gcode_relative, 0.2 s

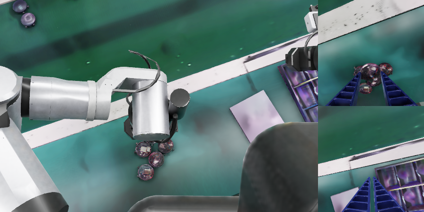R 434 -229 93, 40 20 -90, 16 -98 -14, 8. L 244 132 52, 1 1 -100, 6 -100 -1, 41. Camera 95 114 950, 24 0 -97, 0 -100 0

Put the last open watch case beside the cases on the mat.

T1 G91 G1 X0.2 Y-0.6 Z-0.3 A1.1 B7.5 C1.0 S7.6
T2 G91 G1 X-43.0 Y-26.4 Z-5.7 A-0.1 B-0.1 C12.3 S30.0
